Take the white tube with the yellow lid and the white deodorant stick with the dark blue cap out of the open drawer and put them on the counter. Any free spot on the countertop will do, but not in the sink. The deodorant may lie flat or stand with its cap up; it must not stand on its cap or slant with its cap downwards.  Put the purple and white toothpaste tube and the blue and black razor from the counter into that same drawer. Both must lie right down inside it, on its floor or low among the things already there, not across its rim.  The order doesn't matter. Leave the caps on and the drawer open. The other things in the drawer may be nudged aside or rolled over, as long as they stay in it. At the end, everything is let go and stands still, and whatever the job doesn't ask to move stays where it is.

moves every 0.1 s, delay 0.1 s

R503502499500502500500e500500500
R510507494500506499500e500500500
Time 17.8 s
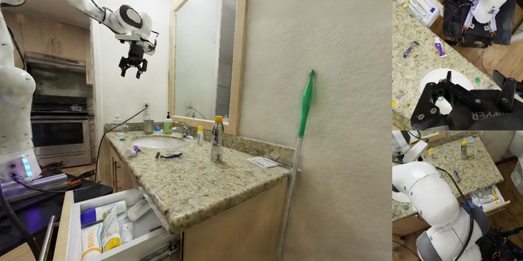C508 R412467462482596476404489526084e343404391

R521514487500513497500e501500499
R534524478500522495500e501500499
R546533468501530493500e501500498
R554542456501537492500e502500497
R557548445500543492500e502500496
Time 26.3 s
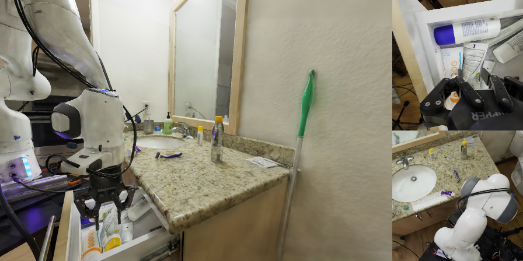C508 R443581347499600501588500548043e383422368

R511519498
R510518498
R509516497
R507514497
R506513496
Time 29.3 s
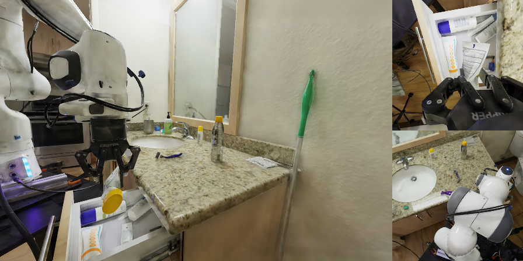C508 R449551343502600499589499546035e364410376

R489492505
R490492505
R491491504
R494492504
R496495504
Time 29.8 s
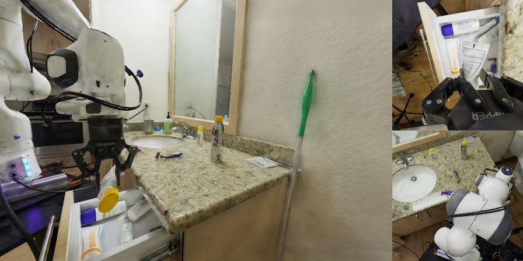C508 R446550343500600500588500547035e363410376

R499498503
hold
R501502500
R502502499
R502502499
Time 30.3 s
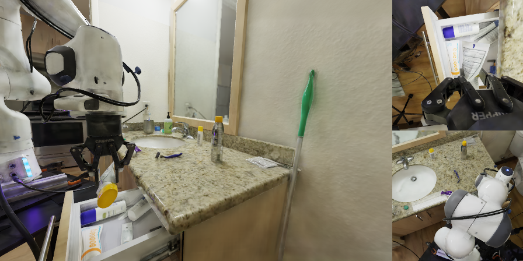C508 R445549344501600501588499547035e360409377

R502502499
R502502499
R502502499
R502502499
R502502499
R502502499
R502501499
R503501499
R503500499
R503500499
R502500499
hold
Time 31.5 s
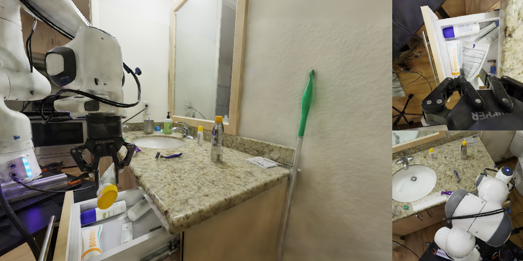C508 R445549344500600501588499547035e361409377

hold
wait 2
R504495502500497499490
R507490503500494499490
R518479510500486499490
R527470517500480500490
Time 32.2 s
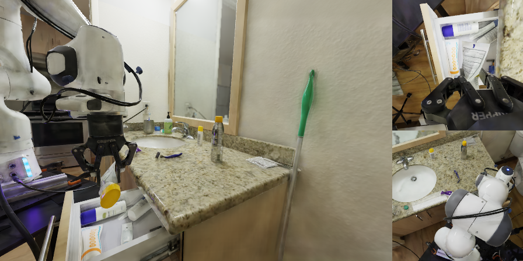C508 R447548344502600501586498551035e361409377

R534471523500471501490
R538475527500465502490
R546484531499460502490
R553493533499457502490
R559499534499456503490
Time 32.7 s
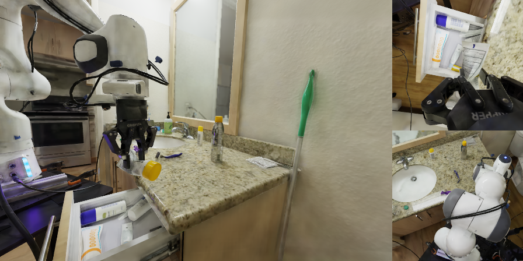C508 R462539353503600501560497580035e364410378

R563503533498455503490
R557509527498459503490
R549514521498463503490
R532526511498474503490
R518535503498482503490
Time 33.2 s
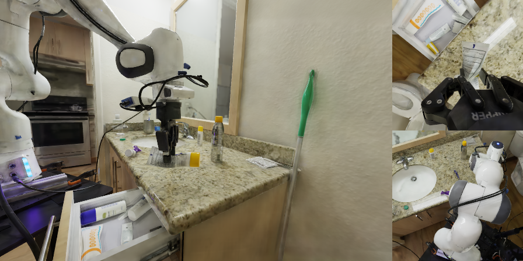C508 R482541366503600502513498599035e377416377

R508533499498489503490
R505526498497493501490
R505517498497496500490
R505511498497497499490
R504506498497498499490
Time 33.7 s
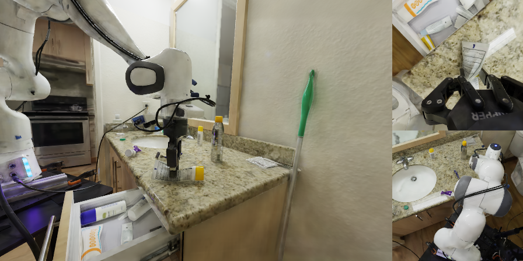C508 R484552367499600503502497600035e385422374

R504502498497498499490
R504500498497498499523
R504499498497498498523
R503499498497498499523
R502500498497498499517
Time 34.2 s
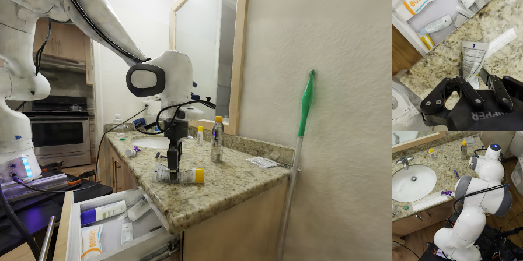C508 R485553366499600502501498600045e386423374

R501500499498499499508
hold
hold
R499501499
R498501499
